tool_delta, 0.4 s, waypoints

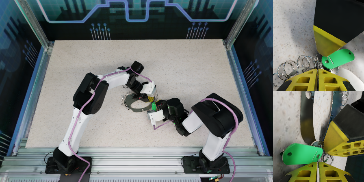R 104 931 466, -46 52 72, -26 -85 46, 3. L 71 932 491, 69 66 -29, -39 1 -92, 3. Camera 953, -1 86 50, 100 1 0

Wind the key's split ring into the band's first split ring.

R500500500501501500497 L506499500500516501497
